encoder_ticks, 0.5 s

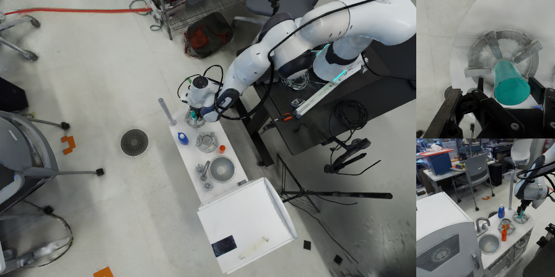R joints -1 85 -10 -74 39 164 -48, 645 -126 66, 15 2 -99, -16 99 0, 68. Camera 742 315 1256, -9 -22 -97, -93 38 0
2036,3011,1939,1209,2494,3913,1502,68

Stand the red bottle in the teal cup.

2110,2836,1947,976,2534,3957,1530,68
